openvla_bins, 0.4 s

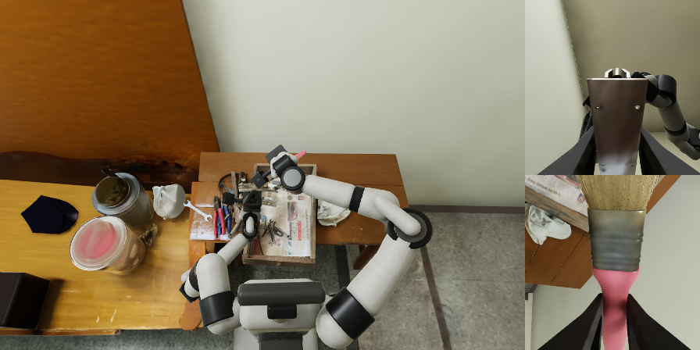R 76 -31 987, 17 7 98, -58 -80 16, 17. L -30 45 1012, 11 -53 -84, 2 85 -53, 32. Camera 1278, -3 -53 -85

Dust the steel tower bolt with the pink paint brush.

163 125 134 121 125 119 0 128 128 128 128 128 128 0
